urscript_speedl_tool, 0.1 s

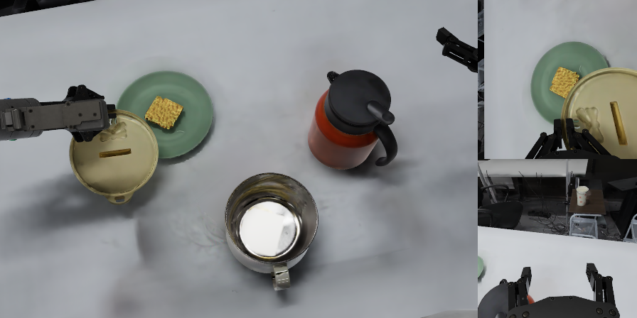R 310 565 418, -46 26 85, 88 3 47, 72. L -217 757 385, 58 69 42, 8 47 -88, 7. Camera 870, 0 93 37, 100 0 0

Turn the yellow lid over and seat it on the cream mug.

speedl(in_tool([0.000, 0.000, 0.000, 0.00, 0.00, 0.00]), a=5) # right
rq_move(0) # right
speedl(in_tool([0.022, -0.036, -0.029, 0.00, 0.00, 0.00]), a=5) # left
rq_move(255) # left
